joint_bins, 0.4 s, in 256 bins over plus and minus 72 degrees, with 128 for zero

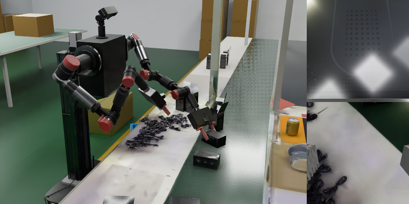R joints 139 -99 -76 -105 18 127 -40, 437 -192 218, 41 46 -79, 74 -67 0, 69. L joints -132 -124 108 -32 19 40 -12, 656 -21 32, 60 -35 -72, -51 -86 0, 68. Camera 943 -1741 856, -32 88 -34, 94 34 0

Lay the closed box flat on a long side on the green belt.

128 128 128 128 128 128 128 254 131 128 128 121 128 132 130 255
